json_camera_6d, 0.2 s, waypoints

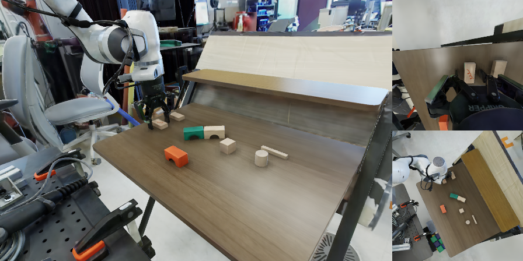R -129 -23 762, 8 89 45, 74 -35 57, 65. Camera 323, -8 -89 -45
{"arm": {"position": [-0.129, -0.023, 0.762], "rotation": [-0.666, -0.285, 0.689, 0.742, -0.354, 0.570], "gripper": 0.065}}

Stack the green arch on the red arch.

{"arm": {"position": [-0.122, -0.053, 0.739], "rotation": [-0.752, -0.241, 0.614, 0.655, -0.385, 0.650], "gripper": 0.089}}
